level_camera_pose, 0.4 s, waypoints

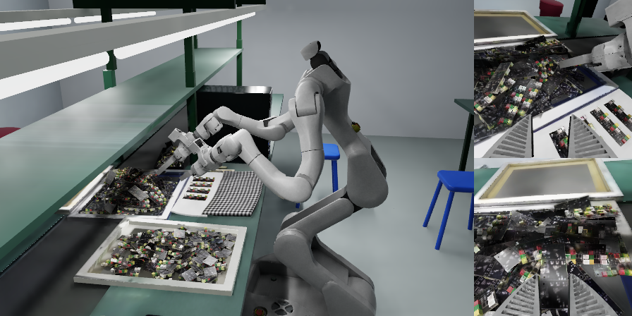R -363 759 1907, -74 68 -3, 4 9 100, 37. L -213 699 1702, -55 58 60, 62 -19 76, 47. Base. Camera 841, 0 34 94, 100 0 0
R409690727426568497504509600037 L447675675445558560562481576047 B500500500

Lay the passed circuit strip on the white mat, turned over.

R420674723418557490479487597034 L452670677456556570565466568047
